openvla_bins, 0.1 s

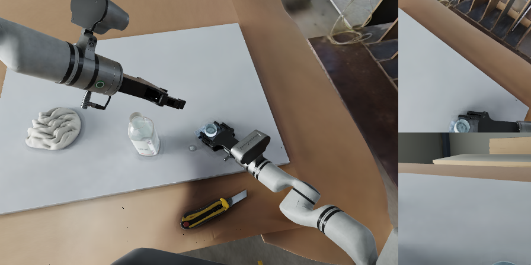R 37 -6 759, -61 -48 63, 76 -57 30, 51. L -62 -73 508, 58 10 81, 69 46 -56, 54. Camera 708, 0 -45 -89

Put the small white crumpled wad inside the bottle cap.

128 128 128 128 128 128 207 131 131 143 127 124 135 226
